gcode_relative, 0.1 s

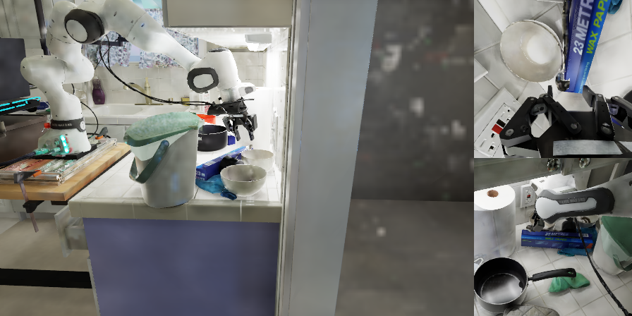R 741 -73 103, 28 18 -94, -86 48 -16, 56. Camera 754 -1189 396, -4 95 -32, 100 4 0

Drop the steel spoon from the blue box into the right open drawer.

G91 G1 X1.2 Y0.6 Z-0.5 A0.5 B0.3 C0.0 S55.8
